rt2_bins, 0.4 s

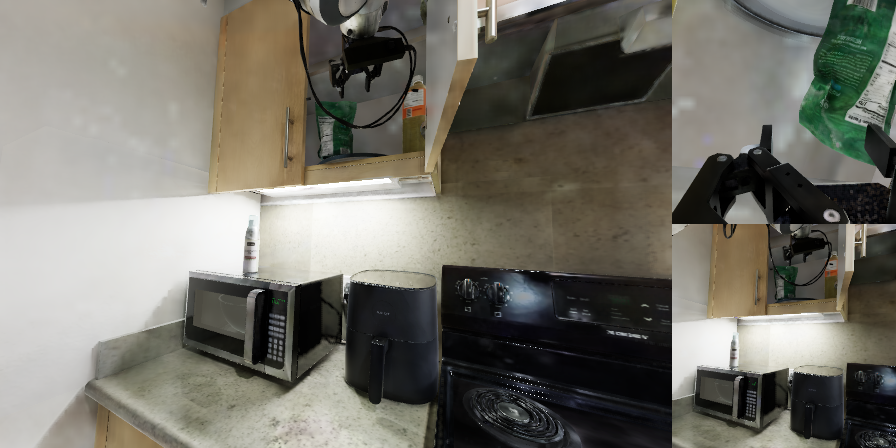R 700 -50 838, 90 33 -27, -41 86 -31, 74. Camera 74 -257 399, 92 37 8, 37 -93 3

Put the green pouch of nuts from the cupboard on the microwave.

0 141 130 120 137 112 141 93
